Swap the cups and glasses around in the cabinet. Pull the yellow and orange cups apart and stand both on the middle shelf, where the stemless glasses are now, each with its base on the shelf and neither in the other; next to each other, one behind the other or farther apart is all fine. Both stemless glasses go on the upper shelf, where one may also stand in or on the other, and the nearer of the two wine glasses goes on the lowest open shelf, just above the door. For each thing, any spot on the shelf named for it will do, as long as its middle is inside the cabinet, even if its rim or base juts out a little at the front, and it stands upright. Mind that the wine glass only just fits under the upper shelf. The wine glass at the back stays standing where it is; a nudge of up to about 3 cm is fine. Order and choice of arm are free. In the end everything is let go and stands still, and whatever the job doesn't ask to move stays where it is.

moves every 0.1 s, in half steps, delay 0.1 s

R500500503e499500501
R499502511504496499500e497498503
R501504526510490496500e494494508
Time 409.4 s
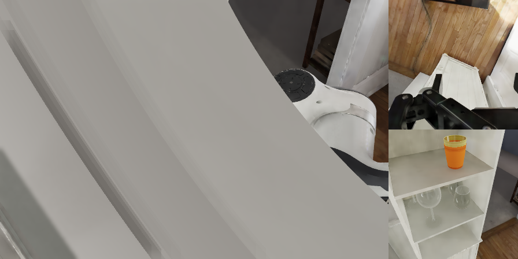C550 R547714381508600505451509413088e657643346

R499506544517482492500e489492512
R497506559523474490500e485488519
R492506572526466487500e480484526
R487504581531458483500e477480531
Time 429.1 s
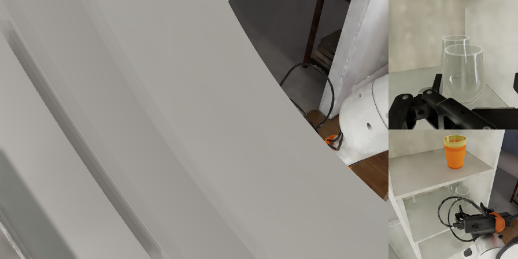C550 R499709445464505593593502536088e617632371

R471506510500494494500
R474502504502492496500
R479500503502492496500
R480500505502494496500
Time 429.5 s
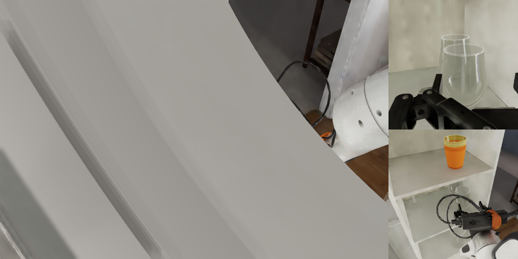C550 R498709446464505593593502536088e615632372

R484502506
R488502505
R493502504
hold
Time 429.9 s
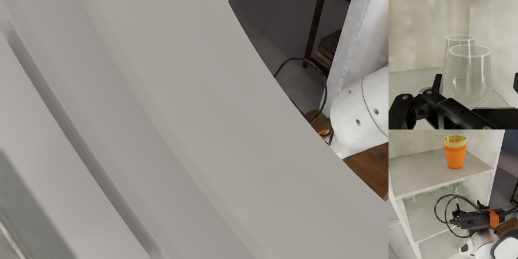C550 R496710446462505592592500538088e614632372

hold
hold
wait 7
R489498518499498501500
R475498536
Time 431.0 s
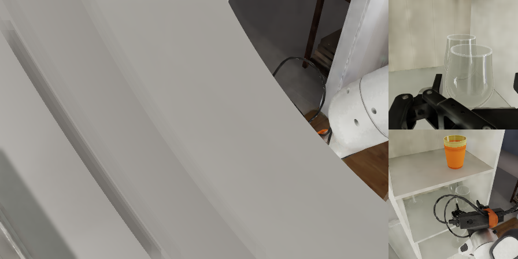C550 R496710446462505592592500538088e613632373

R462498559
R452502575500498500500
R451508577
R452512575
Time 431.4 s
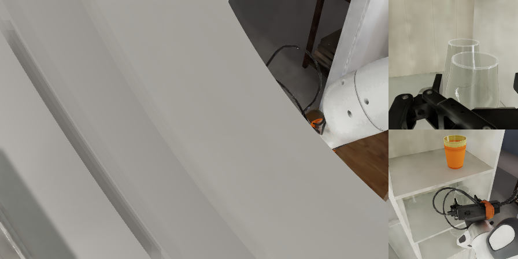C550 R491708456461505592592499539088e610633375

R461512562
R469510549
R484508533
R496508520498502504500
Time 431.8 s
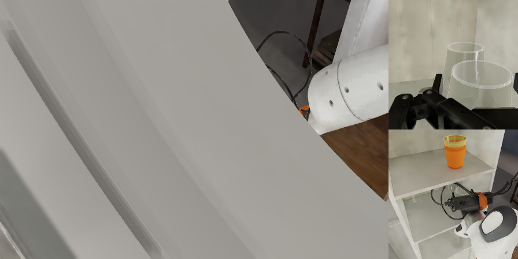C550 R488709464461505592592498539088e605634377

R500508508497502506500
R499506501497500506500
R497506500497500506500
R497506500497500506500
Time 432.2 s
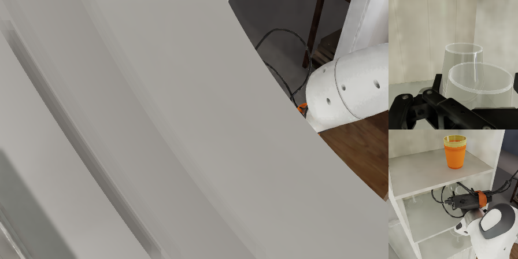C550 R488709466462505592592498539088e604634378

R497506500497500506500
R497506500497500506500
R497506500498500504460
R497506500500500503460
R497504500500500503460
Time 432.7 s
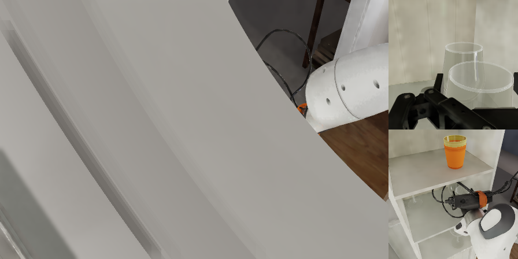C550 R488709466461506592592500539080e604634378

R497502500501500501460
R497502500500500500460
R499502499500500500460
R499502499
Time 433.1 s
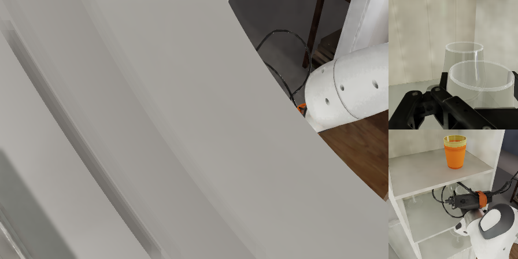C550 R488709465461506592592500539075e604634378

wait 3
R502490493
R505480488
R508470482
R510462478
R510462478
R512464481
R514468485
R515474487
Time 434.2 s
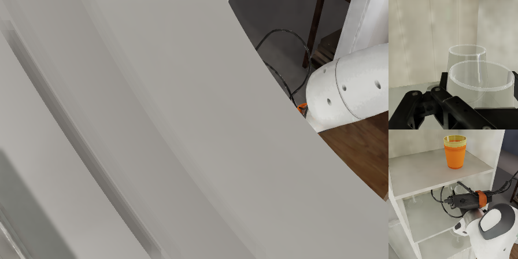C550 R487708464460505592592501540075e605634377

R515476487
R515478487
R513484491
R510492493
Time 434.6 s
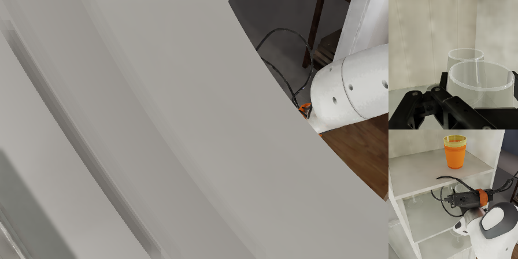C550 R488705463461505592592501539075e607633376

R506500497
R501504501
R497504503
R496502504
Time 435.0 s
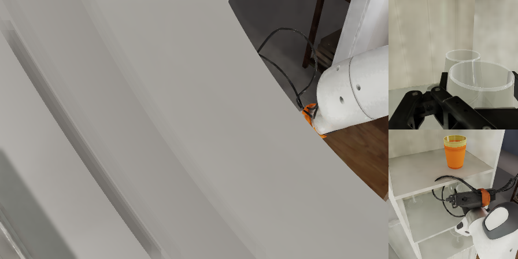C550 R490704462461506592592500539075e609633376

R494502503
R494502503
R496502504
R494502503
R494502503
R494502503
R496502504
R496500504
R497498503
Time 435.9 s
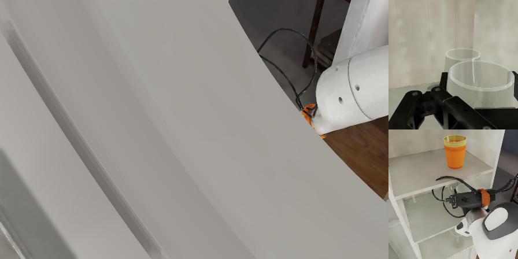C550 R489705462461506592592500539075e608633376

R497498503
hold
hold
hold
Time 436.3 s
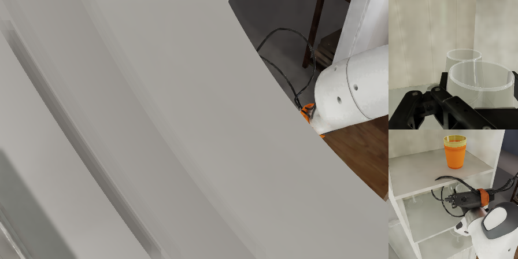C550 R489705463461506592592500539075e608633376

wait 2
R518494481501502501490
R535488461501504501490
R554482425
R569474395
R577466374
R583462368
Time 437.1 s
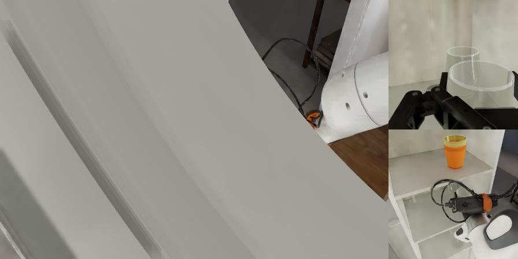C550 R493703452463506593593502537075e614632373

R578448368503498497490
R569438371503496497490
R535408380503488497490
R504384388503482497490
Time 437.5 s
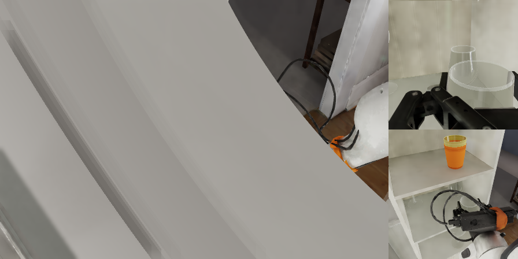C550 R498696432460506591592502540075e627632369

R474362408503478497490
R449352422501476499490
R435348434500474497490
R430348440500474497490
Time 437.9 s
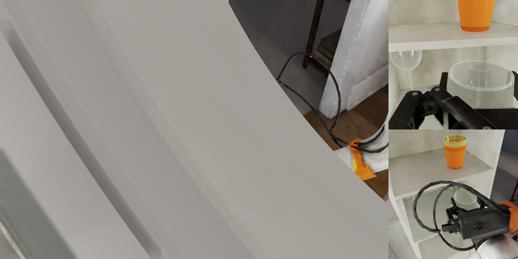C550 R492675419450504586586502550075e637633367

R425350441499474496490
R424352442499474496490
R417370464499478496490
R410390487499482496490
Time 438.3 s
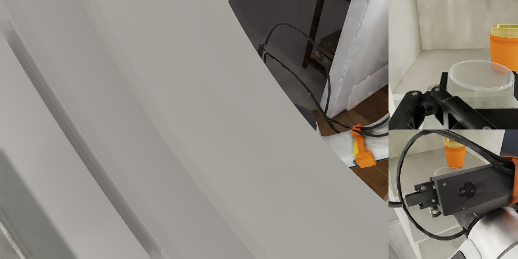C550 R481651410439504579579502561075e637633368

R395434524499486496490
R381472553500488494490
R379504574500490494490
R381518586503490494490
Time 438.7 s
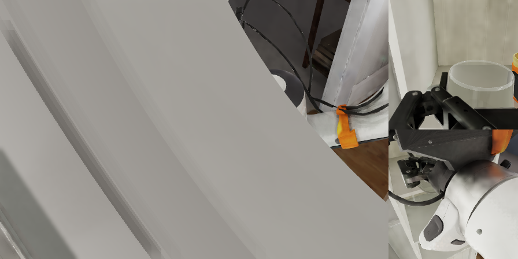C550 R469643415435505576576502565075e629632370

R408530577503494497490
R436536566
R461524538
R478510517
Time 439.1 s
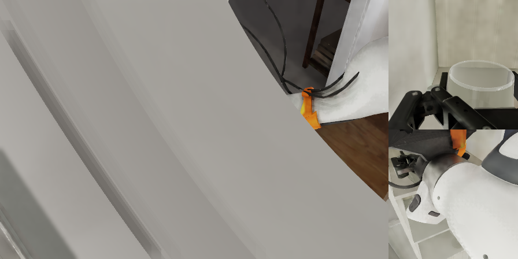C550 R459648426435506576576500565075e618632372

R487508504
R490506501
R493506501
R493506501
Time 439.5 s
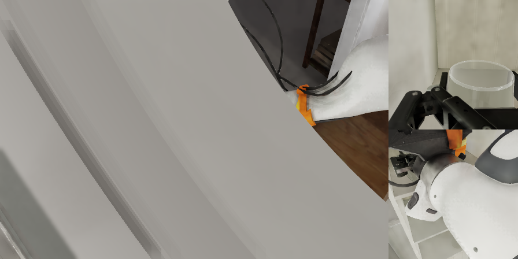C550 R458648427435505575576500566075e616632372

R494506503
R494508503
R496508501
R497508500
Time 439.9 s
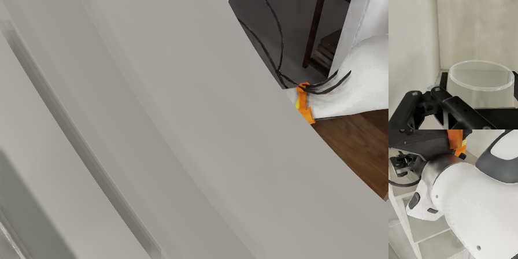C550 R457648427433505574574500567075e616632372

R499508501
R499508501
R500508500
R500508500
R500508500
R500508500
R500508500
R500508500
R500508500499502499514
R500508500499502499513
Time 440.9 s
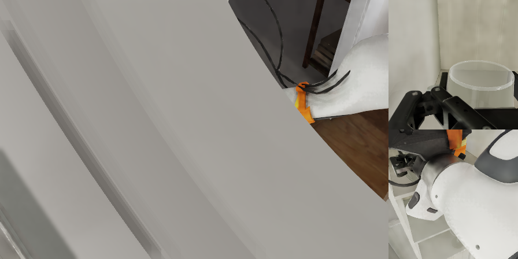C550 R457648427433504574574500567075e616632373

R500508500499502499513
R501502499499502499508
R507486499
R510476499
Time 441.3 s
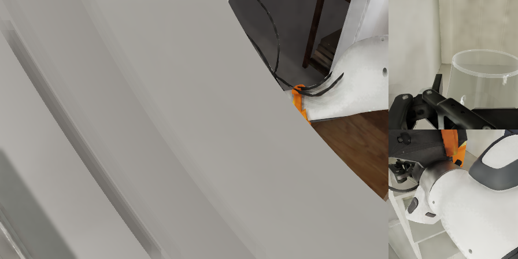C550 R456652427433506574574500567088e614632373

R510474499
R510478499
R507486499
R504494499
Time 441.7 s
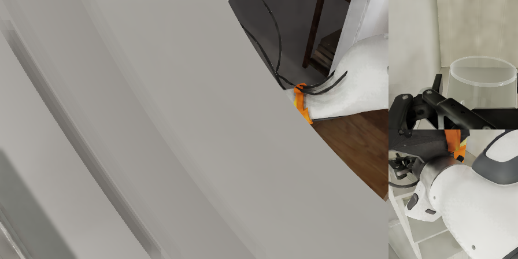C550 R456649427433506574575502567088e615632373

hold
R518494484
R536486471501502499500
R559484458501504499500
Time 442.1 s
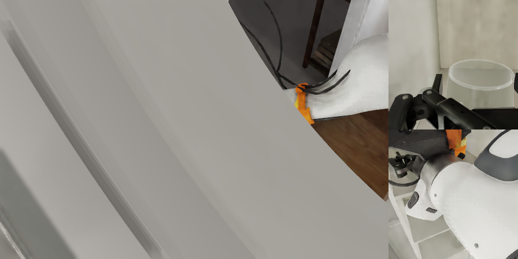C550 R457648426434506575575501566088e618632372

R581490449
R604508466499508499500
R620526484497510497500
R640542522496516496500
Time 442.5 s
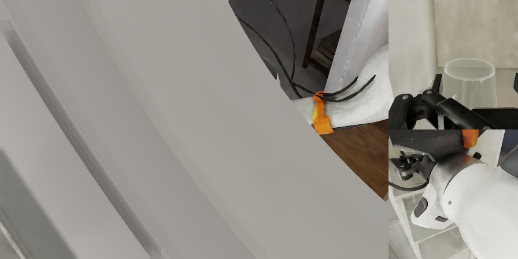C550 R468646421436506577577501564088e627632370

R656552551496518496500
R642550571494518497500
R626546583494516497500
R578534575496512498500
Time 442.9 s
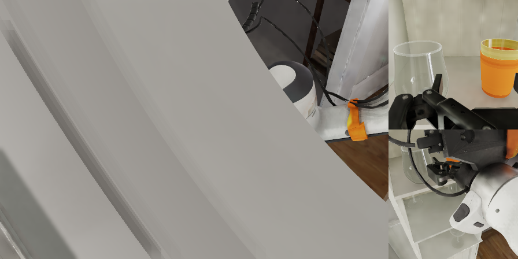C550 R487652430444509582583500556088e639633369

R535522563497506497500
R507512537
R493508519
R491504508
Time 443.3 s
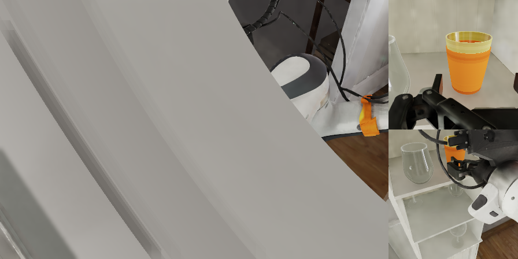C550 R493654438448511585585500552088e643634369

R488504505
R488504505
R488504505
R491502505
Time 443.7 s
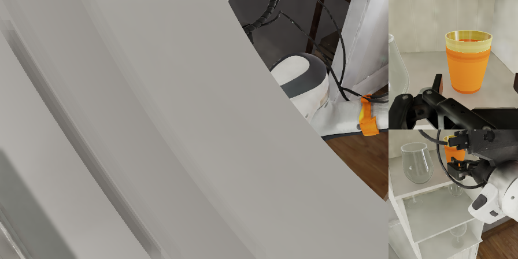C550 R493655438447511584585500553088e643634369

R493498504
R494496503
R496496501
R497496500
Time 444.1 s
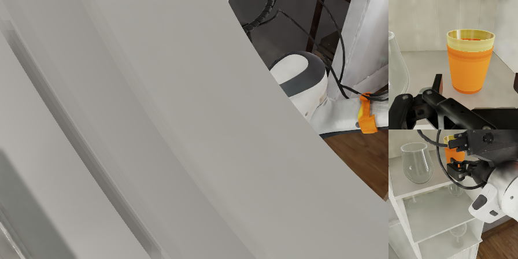C550 R492655438446511584584499554088e643634369

R497498500
hold
hold
hold
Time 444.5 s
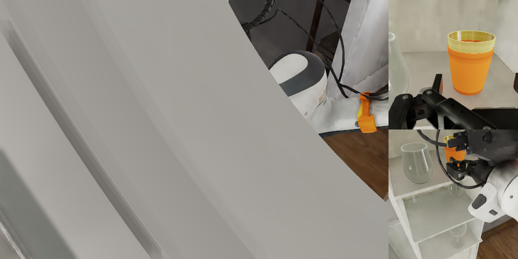C550 R492655438446511584584499554088e642634369

hold
hold
hold
R484498515
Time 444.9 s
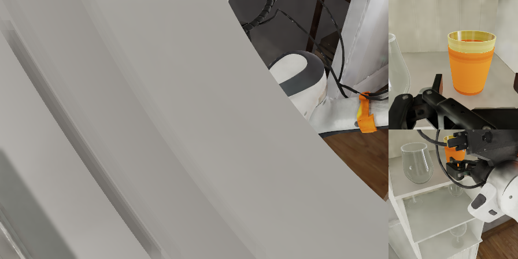C550 R491655438446511584584500554088e641634370

R469498531
R449500551500498500500
R436502566
R438502572
R444502569
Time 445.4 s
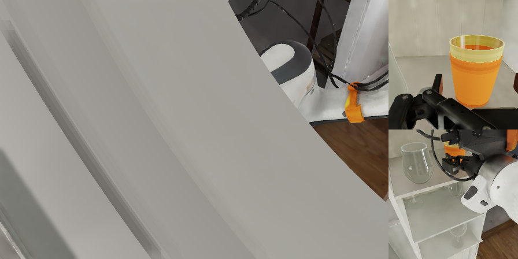C550 R486655445445511583584500555088e636633371

R455500557
R466498546
R481496530
R495494518500502503500
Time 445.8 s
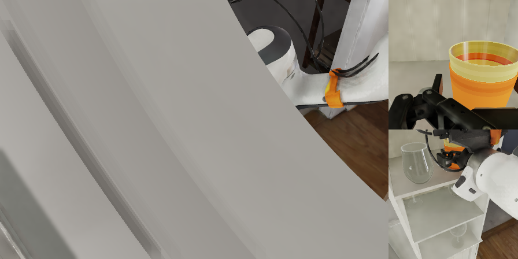C550 R480655455446511583584500555088e627632373

R500494508
R501496501
hold
hold
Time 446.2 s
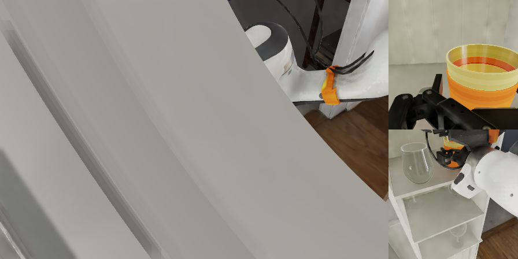C550 R480655456446511584584500554088e626632374

hold
hold
R501498499500502500460
R501498499500502500460
R501498499500502500460
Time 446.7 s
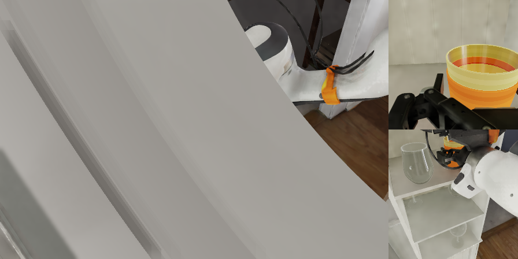C550 R480655456446511584584501554075e626632374

R501498499501502499460
R501498499501502499460
R501498499501502499460
R500500497500500500460
